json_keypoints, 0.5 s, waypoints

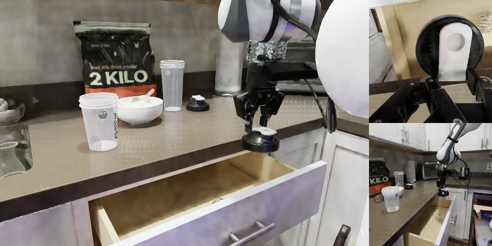R 403 -198 48, 7 -2 -100, 14 99 -1, 42. Camera -47 286 268, 82 -49 -31, -51 -86 0
{"arm": {"points": [394.9, -196.0, 168.1, 399.2, -228.8, 48.7, 407.6, -167.7, 48.2]}}

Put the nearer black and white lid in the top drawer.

{"arm": {"points": [393.7, -202.9, 49.2, 404.9, -215.3, -70.1, 407.6, -193.9, -70.1]}}
